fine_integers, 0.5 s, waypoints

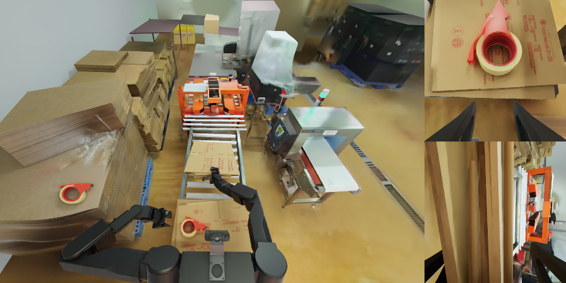R 677 -9 944, 84 28 -47, 49 -2 87, 84. L 257 258 1069, -1 -61 -79, -100 0 1, 45. Camera -73 45 2155, 67 -4 -74, -2 -100 3
67728,-944,94434,15106,17600,12006,8392,25710,25802,106947,18420,-18416,6175,4473

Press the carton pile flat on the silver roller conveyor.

67758,-408,94600,13400,16774,12692,1165,25678,25845,106906,18456,-18375,6261,4506
